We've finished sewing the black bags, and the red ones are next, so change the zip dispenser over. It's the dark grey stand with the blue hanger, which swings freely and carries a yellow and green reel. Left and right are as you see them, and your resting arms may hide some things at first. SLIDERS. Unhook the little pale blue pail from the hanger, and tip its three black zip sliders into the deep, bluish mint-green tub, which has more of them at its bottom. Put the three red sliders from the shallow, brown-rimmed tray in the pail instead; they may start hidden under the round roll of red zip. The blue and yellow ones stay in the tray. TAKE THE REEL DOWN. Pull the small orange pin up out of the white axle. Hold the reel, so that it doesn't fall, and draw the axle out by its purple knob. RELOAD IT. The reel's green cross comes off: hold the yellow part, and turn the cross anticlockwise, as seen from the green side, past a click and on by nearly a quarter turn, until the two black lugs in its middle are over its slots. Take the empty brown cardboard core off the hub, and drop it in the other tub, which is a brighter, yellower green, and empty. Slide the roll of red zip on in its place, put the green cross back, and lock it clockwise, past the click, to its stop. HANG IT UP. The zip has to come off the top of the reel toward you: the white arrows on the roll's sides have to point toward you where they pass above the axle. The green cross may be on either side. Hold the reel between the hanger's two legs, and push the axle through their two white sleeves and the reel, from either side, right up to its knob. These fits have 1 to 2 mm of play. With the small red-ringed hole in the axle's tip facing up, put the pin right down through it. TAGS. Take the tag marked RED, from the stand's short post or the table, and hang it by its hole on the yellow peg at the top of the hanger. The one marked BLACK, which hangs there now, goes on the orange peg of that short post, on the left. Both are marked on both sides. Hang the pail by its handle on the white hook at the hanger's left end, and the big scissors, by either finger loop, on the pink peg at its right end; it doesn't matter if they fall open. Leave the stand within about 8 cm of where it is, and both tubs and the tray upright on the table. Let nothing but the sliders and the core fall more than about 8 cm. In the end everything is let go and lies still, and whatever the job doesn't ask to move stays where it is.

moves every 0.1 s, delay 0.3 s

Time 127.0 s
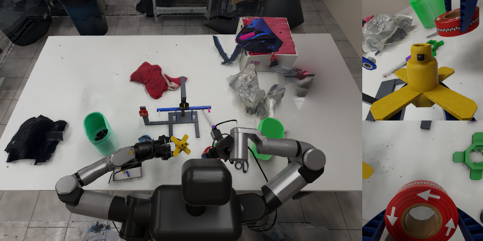C560 R535761352474593524594519528092e616699326 L499762367589534530514540410044e390724301

R456469515508499512490
R463475512506499509490
R472481509504499507490
R485490505502500504490
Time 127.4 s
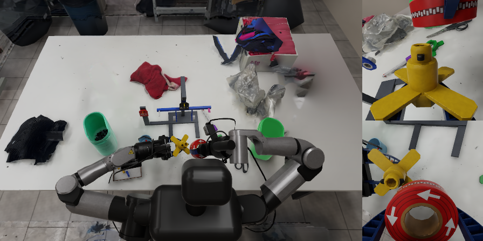C560 R518747356457583536589532531092e613697328 L499762367589534530514540410044e390724301

R496498502
hold
hold
hold
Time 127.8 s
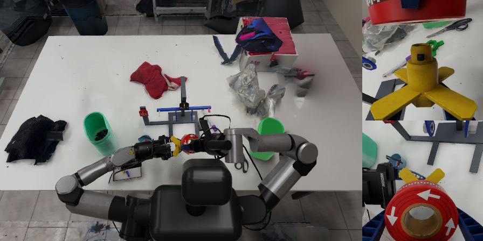C560 R509740359450577539586538533092e609696332 L499762367589534530514540410044e390724301

R498506501
R495510502
R493514502
R493515502
R495513502
R496511501
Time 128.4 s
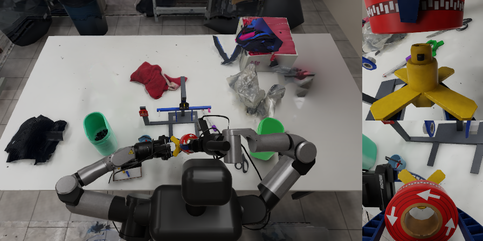C560 R508742360450577540586538533092e608697333 L499762367589534530514540410044e390724301

R495510502
R495510501
R495509501
R495509502
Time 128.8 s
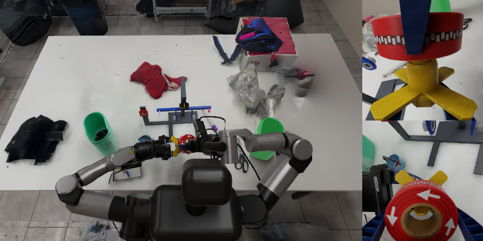C560 R506746361450577540586538533092e606698335 L499762367589534530514540410044e390724301

R495510502
R495512503
R494513504
R494512503
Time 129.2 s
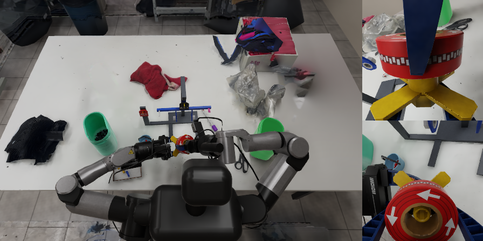C560 R504750362450577540586538534092e604700337 L499762367589534530514540410044e390724301

R494511502
R494511503
R497507501500500500514
R499503500500500500511
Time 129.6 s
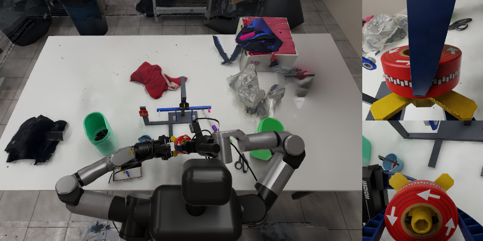C560 R501754363450577540586538534092e602702339 L499762367589534530514540410044e390724301

R500501499500499500510
hold
hold
hold
